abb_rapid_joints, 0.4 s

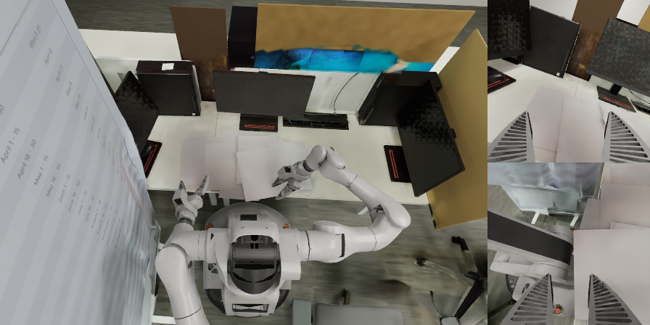R joints -44 -74 -31 -134 17 -39 77, 338 -131 101, -10 46 -88, 98 18 -2, 59. L joints 140 -17 -9 -167 -17 31 -11, 362 252 179, 94 -2 -35, 10 -94 32, 119. Camera -174 34 1308, 49 -1 -87, 0 -100 1
T_ROB_R: MoveAbsJ [-43.9,-73.7,-31.0,-133.9,17.3,-39.1,76.7], vmax, fine, tool0;
T_ROB_R: g_MoveTo 59.5;
T_ROB_L: MoveAbsJ [140.3,-17.0,-9.2,-167.5,-17.0,31.0,-11.2], vmax, fine, tool0;
T_ROB_L: g_MoveTo 119.2;

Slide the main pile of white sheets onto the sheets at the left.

T_ROB_R: MoveAbsJ [-41.8,-73.0,-31.7,-133.7,16.9,-39.4,77.1], vmax, fine, tool0;
T_ROB_R: g_MoveTo 59.2;
T_ROB_L: g_MoveTo 119.8;
